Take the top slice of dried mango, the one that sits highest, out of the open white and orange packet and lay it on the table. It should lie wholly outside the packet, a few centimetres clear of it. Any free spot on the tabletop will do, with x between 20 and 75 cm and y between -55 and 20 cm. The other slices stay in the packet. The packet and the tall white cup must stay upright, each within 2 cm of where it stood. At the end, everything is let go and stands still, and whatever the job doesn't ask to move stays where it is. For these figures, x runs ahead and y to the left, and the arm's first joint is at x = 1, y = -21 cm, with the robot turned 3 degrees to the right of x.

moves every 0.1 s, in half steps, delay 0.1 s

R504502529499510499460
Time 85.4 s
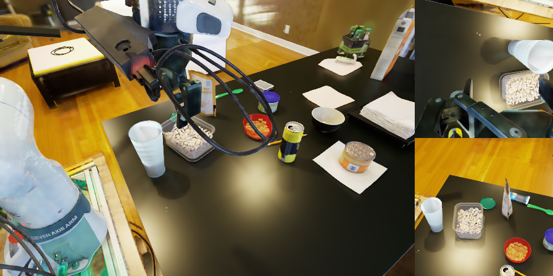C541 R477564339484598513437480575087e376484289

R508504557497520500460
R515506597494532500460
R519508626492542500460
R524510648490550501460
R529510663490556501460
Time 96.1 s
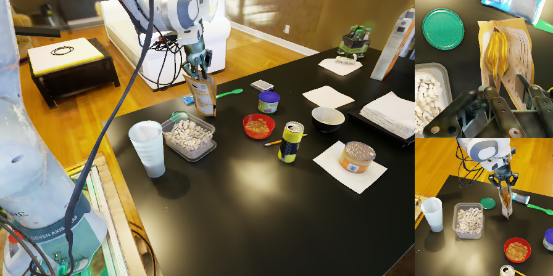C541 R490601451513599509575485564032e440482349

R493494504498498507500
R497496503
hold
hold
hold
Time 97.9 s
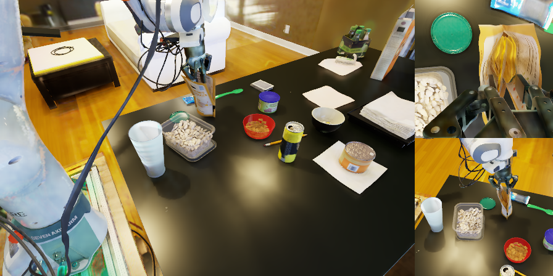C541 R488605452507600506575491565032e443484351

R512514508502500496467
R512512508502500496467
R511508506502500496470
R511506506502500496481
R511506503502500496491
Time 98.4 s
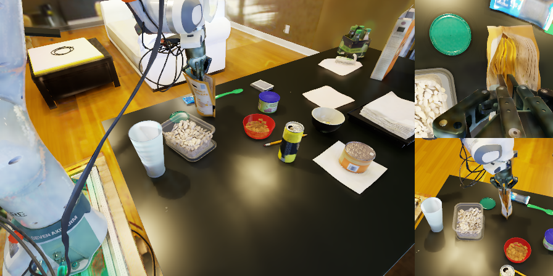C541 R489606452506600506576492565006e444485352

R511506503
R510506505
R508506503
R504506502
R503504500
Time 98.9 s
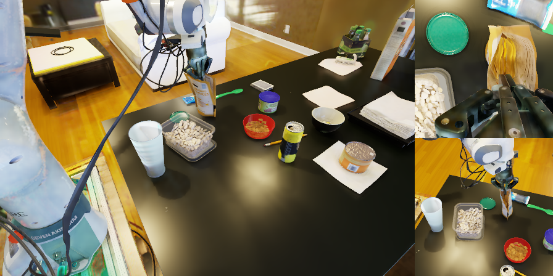C541 R490607453507600507575490565003e444485352

R501504499
R500504500
R499504499
R499504499
R499504499
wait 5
R500490500
R500478500
R501460501
R501442501
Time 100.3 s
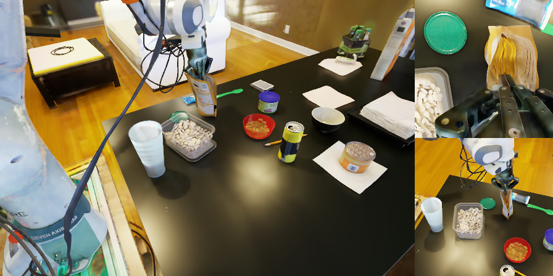C541 R490606453508599507575489566003e443485352

R497420497
R491404490
R481388482
R473380476
R466374471
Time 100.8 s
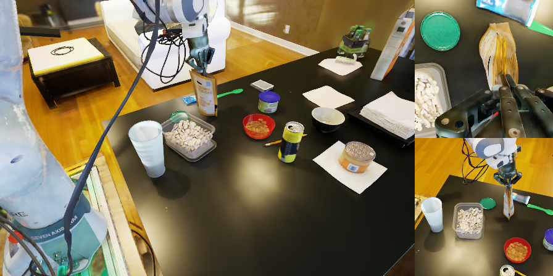C541 R493597454510599508576487564003e441483350

R462372470497496506497
R463368471497496506497
R466368474497496506497
R470400479498496507497
R473434482498496507497
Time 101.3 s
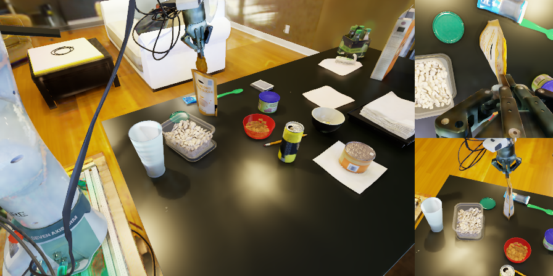C541 R491577452511599507576487564003e434478344

R472466484498496507497
R474482486498496507497
R475484487498496507497
R475484487498496507497
R479484486497498506497
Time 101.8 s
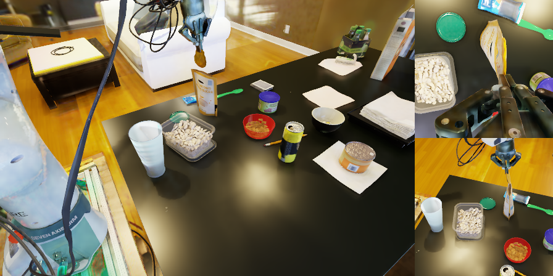C541 R490572451510599507575488564003e432476342

R486484488
R495488491
R499494496
hold
R503504500
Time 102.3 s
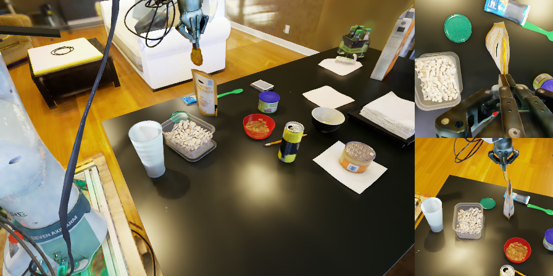C541 R487570450508599506575490565003e431476341

R501506501
R501506501
R500506500
R500504503
R500504503
R500502503
R501502504
R503502503
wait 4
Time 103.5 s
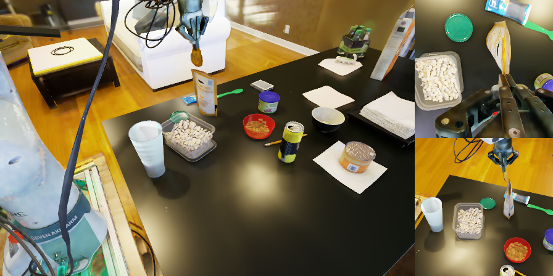C541 R487570450508600506575491565003e430476341

R503498503
R512500481507496496497
R522502459510494493497
R535504425516490488497
R542502392519488483497
R548500359524484479497
R551498338525482474497
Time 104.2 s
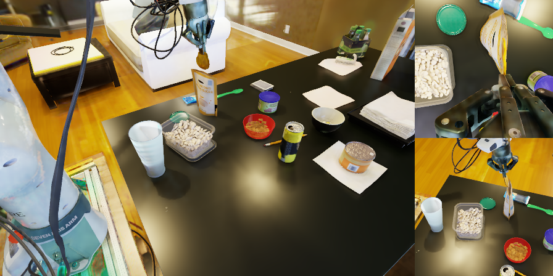C541 R494572443511598514571482568003e427474336

R551498321528480472497
R552500313530480470497
R551506311530478470497
R548514314531478469497
R541534328533478470497
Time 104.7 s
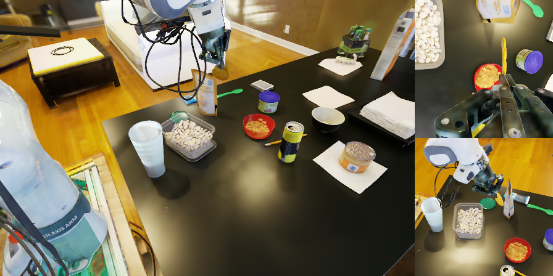C541 R509574414523591534558459571003e415470320

R538552342535476471497
R530582363535476471497
R529608377537474472497e623526391
R525644394538474474497e636524447
R523680401540474472497e625516540
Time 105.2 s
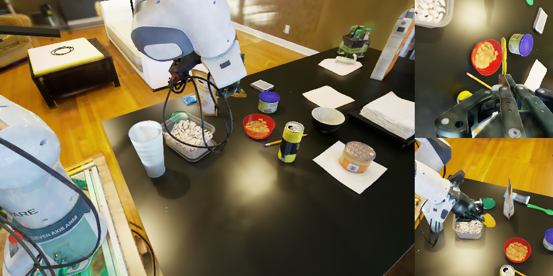C541 R518581391529579553543439567003e418470308

R519698413537476475497e604516651
R525680426534480472497e583518700
R544674436534486466497e574542794
R559648446527492462497e570554801
R578636446521496457497e577586821
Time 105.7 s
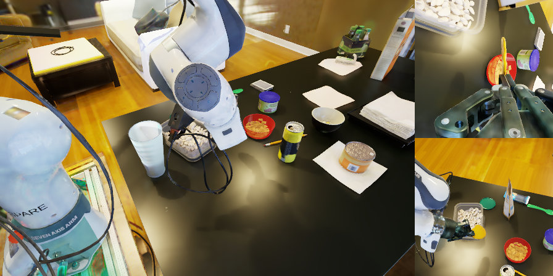C541 R512603383521567571537427557003e429472315

R585626445509494457497e585616806
R568622450499492466497e586626754
R538630452492490483497
R516618467492492494497
R509596481494494500497
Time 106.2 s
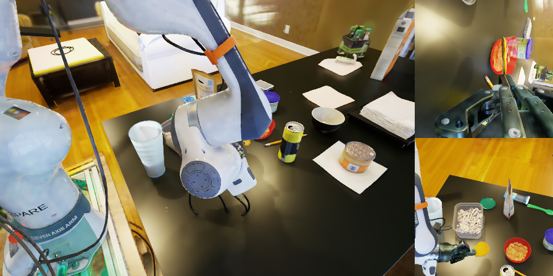C541 R521620376531552580520414548003e443485353

R508570490
R506552495
R506532495
R506518495
R505508493
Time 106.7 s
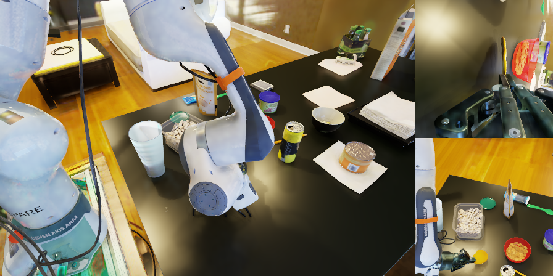C541 R522632375529554579519416550003e450497364

R503502494
R502500496
R502500496
hold
R500500497501502499528
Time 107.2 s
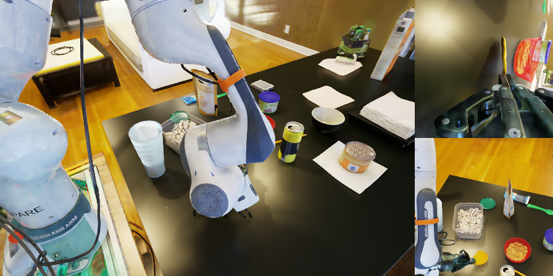C541 R522633375529554579519416550003e451498364

R499500499501500499528
R497500500500500500527
R497500500500500500517
R497500500500500500507
hold
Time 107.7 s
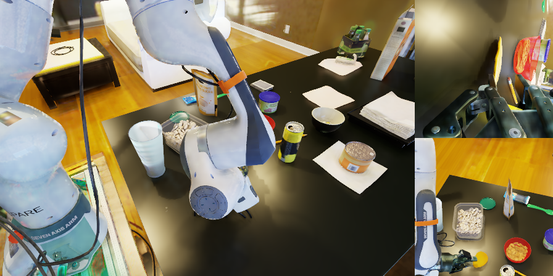C541 R523633375530553579519415550032e451498364

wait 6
R494490487
R488480475
R485454462500500500518
R481430455500500500518
R479404465501498501515
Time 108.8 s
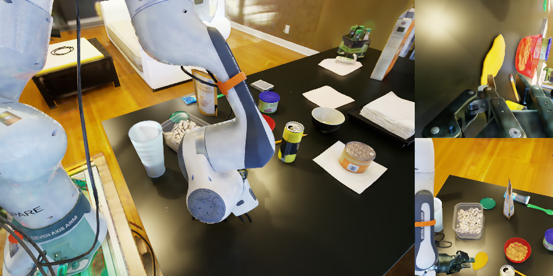C541 R522632371531554578519416551039e451496362

R479390476504498502505
R478398488
R481412493e433404375
R482442500503502506500e451430398
R484464503501504507500
